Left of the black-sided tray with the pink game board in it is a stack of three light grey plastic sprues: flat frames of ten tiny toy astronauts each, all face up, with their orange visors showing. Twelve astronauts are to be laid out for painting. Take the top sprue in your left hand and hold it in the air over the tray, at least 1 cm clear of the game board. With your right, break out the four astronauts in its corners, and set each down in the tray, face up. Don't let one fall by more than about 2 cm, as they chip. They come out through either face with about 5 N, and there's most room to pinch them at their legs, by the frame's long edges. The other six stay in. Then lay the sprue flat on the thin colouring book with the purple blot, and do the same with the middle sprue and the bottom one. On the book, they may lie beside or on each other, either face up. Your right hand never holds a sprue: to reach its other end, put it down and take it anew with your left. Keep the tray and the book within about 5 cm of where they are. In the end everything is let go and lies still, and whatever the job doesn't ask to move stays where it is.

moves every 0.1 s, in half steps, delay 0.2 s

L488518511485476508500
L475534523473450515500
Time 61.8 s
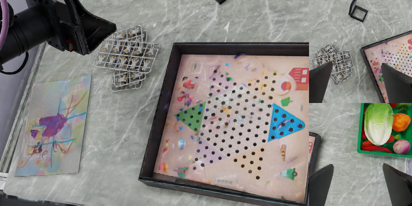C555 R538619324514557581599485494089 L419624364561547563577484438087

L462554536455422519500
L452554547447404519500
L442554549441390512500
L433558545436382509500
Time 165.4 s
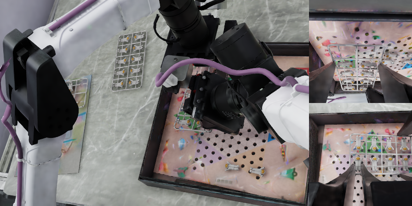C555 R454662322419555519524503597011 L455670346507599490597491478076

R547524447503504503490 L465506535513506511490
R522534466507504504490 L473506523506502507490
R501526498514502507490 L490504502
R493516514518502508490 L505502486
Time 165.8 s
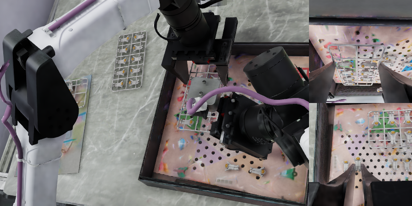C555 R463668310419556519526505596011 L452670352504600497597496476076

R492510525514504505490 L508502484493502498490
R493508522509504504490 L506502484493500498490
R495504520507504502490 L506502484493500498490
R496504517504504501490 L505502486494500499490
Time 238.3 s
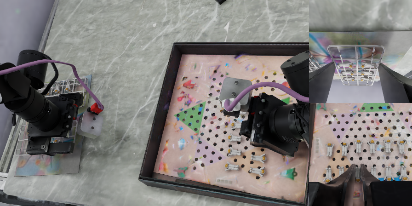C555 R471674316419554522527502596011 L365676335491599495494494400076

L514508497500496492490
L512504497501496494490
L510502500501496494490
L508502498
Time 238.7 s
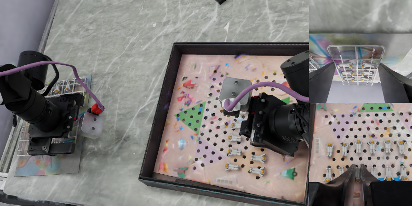C555 R471673316419554522527502596011 L366677335493600495495494400076

L504500499
hold
hold
hold
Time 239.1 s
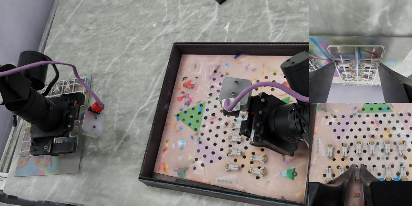C555 R471673316419554522527502596011 L367677335495600495496495400076

hold
R500500498500500500514 L500500500500500500514
R500500498500500500508 L500500500500500500512
R500500498500500500507 L500500500500500502511
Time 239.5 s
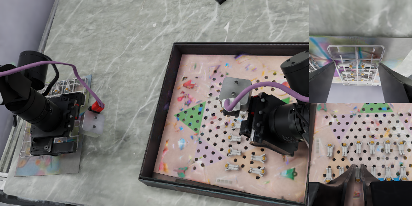C555 R471673316419554522527502596016 L367677335495600495496495400081

hold
hold
hold
hold
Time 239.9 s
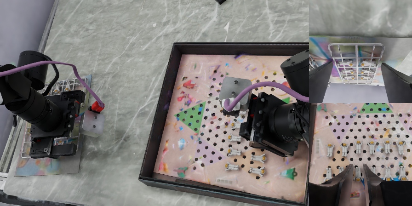C555 R471673316419554522527501596019 L367677334495600495497495400087

R500494502502500500500 L497492503504500501500
R501486504504500501500 L497484505508500500500
R499476504507500502500 L498472509512502499500
R498468507509500504500 L501462512516502500500
R501456504507500502500 L500448510515502501500
R502444500 L499440504508502500500
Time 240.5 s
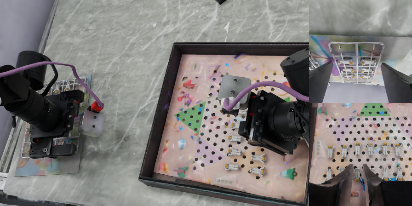C555 R471669317418551524527497596019 L367675335495600500497500400087

R527432491 L498424500
R550424486 L499406506
R571436478493500498540 L499400506
R577454469491498496540 L500406500
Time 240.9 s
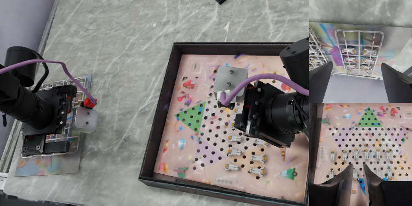C555 R473658318417548527528494596019 L367667336495600502497502400087

R563474462488496495540 L500422490
R554486460486494495531 L499432488
R538492464487492497526 L500444490
R530492472489494498513 L501450494
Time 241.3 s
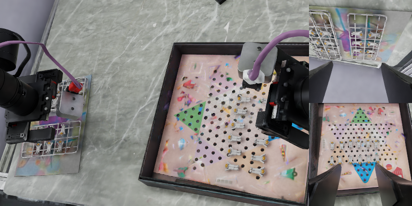C555 R484649316418549529530494595080 L367656337495600502497502400087

R517500477491494498500 L499464496
R508504482494494499500 L500472498
R503504489496496499500 L500476500
R504504493 L501478504
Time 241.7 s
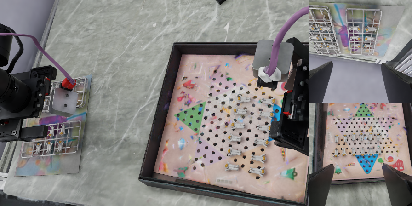C555 R487648313418550526528496596087 L367653335495600500497500400087

R503502495 L499478506506502501500
R503502497 L500476508506502501500
R503502497 L500478508506502501500
L499486504
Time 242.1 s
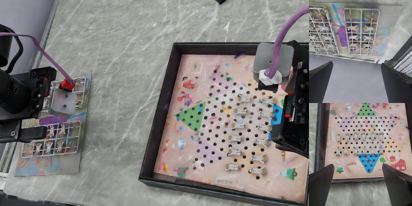C555 R487648313418551526528496596087 L367651336495600501497501400087

hold
hold
hold
hold
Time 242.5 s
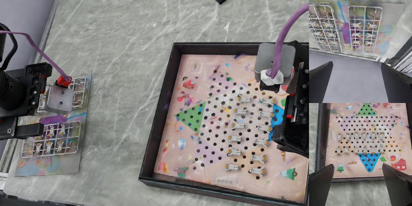C555 R487648313418551525527497596087 L367650336495600502497502400087

hold
hold
hold
hold
hold
